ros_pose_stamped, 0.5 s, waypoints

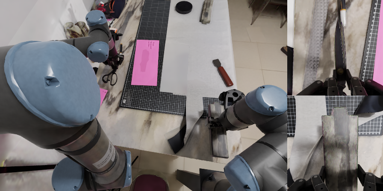R 249 -250 94, -1 0 -100, 0 -100 0, 65. L 543 279 58, -1 0 -100, 9 -100 0, 23. Camera 77 6 742, 40 11 -91, 14 -99 -6
right_pose: {position: {x: 0.2488, y: -0.2502, z: 0.0936}, orientation: {x: -1.000, y: 0.001, z: 0.003, w: 0.001}}
right_gripper: {position: 0.0655}
left_pose: {position: {x: 0.5427, y: 0.2792, z: 0.0585}, orientation: {x: -0.999, y: -0.046, z: 0.003, w: 0.001}}
left_gripper: {position: 0.0226}

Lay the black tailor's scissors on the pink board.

right_pose: {position: {x: 0.2489, y: -0.2500, z: 0.0936}, orientation: {x: -1.000, y: 0.001, z: 0.003, w: 0.001}}
right_gripper: {position: 0.0252}
left_pose: {position: {x: 0.6021, y: 0.1261, z: 0.0529}, orientation: {x: -0.998, y: -0.058, z: 0.003, w: -0.003}}
left_gripper: {position: 0.0000}
